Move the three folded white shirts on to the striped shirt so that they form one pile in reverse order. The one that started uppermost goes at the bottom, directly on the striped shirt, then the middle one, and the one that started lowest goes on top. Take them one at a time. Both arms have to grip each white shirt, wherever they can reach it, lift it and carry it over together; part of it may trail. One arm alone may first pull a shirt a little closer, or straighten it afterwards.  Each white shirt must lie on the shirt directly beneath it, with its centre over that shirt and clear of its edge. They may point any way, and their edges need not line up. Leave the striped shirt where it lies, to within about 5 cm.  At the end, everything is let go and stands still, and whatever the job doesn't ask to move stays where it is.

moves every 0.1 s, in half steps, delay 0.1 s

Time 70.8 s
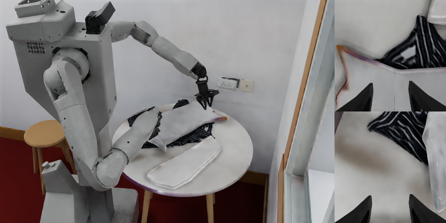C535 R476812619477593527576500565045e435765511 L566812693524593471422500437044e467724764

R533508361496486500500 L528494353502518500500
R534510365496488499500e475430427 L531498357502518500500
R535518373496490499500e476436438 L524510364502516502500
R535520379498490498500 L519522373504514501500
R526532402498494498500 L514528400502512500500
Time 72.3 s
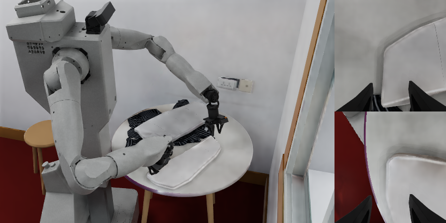C535 R487821575474594523565499576045e425747489 L572821645515594469412499453044e491734734

L504496500
hold
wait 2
R498514500 L502512500
R496526502 L504526498500504500500
R493544505500504502500 L507544495
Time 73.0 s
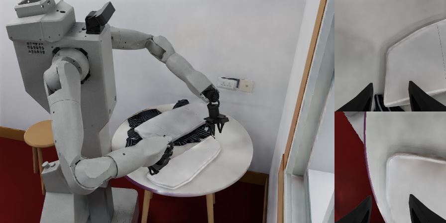C535 R487822575475594522565499576045e424747490 L574821646517594470412500453044e492734734

R489552507 L503554490500506502500
R491552507 L499552488
R493546505 L493550491
R499534504 L491542495
R500524504 L492534499
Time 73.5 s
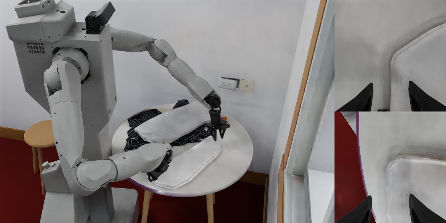C535 R486832575474594523566500575045e424751492 L576830645516594469410501456044e493737729

R500516502500502500460 L494520497500500500460
R500512502500502500460 L496510497500500500460
R493510495498500502470 L496506497500500500470
R491510495498500502490 L498504498500500500490
R493508495498500502491 L496504499500500500491
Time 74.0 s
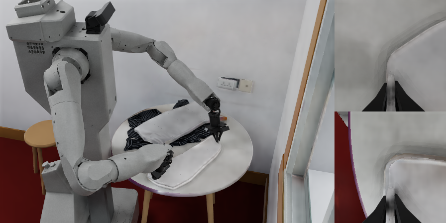C535 R487834577475594524566498575010e424752493 L575833645516594469410500456010e493738728

R493508495498500500492 L496506499500500500491
R493508495498500500492 L496506499
R496492497 L496488499
R496476499 L494474497
R502436502 L491432495
